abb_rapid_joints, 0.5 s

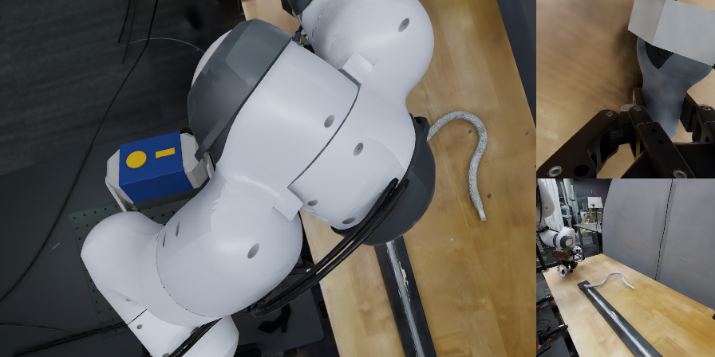R joints 26 39 18 -115 -2 150 4, 392 431 22, -18 11 -98, -58 79 20, 34. Camera 181 98 900, -1 4 -100, 97 -24 -2
MoveAbsJ [25.9,39.2,17.9,-115.2,-1.7,150.2,4.5], vmax, fine, tool0;
g_MoveTo 33.9;

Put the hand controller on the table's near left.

MoveAbsJ [27.6,39.5,16.6,-114.3,-1.7,149.8,5.1], vmax, fine, tool0;
g_MoveTo 0.5;
